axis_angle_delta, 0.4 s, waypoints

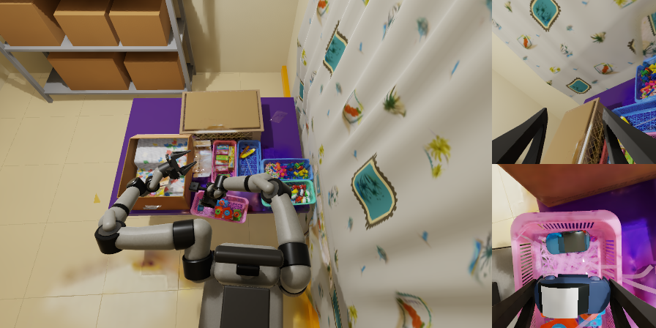R 336 214 91, 0 36 -93, 99 -12 -4, 66. L 414 265 361, 55 -83 8, -54 -42 -73, 52. Camera -118 8 1329, 48 2 -88, 9 -100 2

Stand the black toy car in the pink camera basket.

right position: -0.9 0.0 -6.1; rotation: -0.90 -0.38 0.23 4.2; gripper: 5.5
left position: 0.0 0.0 0.0; gripper: 5.2
